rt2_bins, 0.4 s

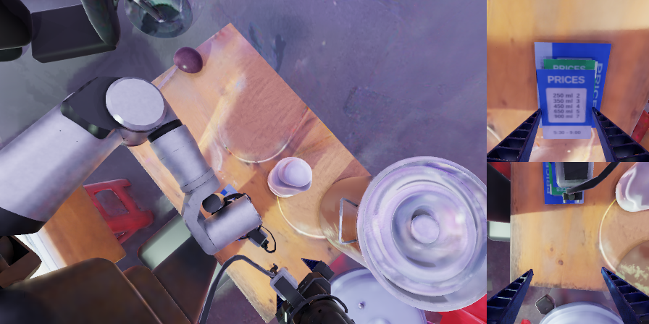R 257 -175 181, -3 26 -96, 100 10 0, 96. L 240 38 55, 0 -6 -100, -99 -14 0, 71. Camera 306 74 761, 9 9 -99, 75 -66 1

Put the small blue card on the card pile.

0 128 128 128 128 128 128 19 127 125 128 128 128 128 88
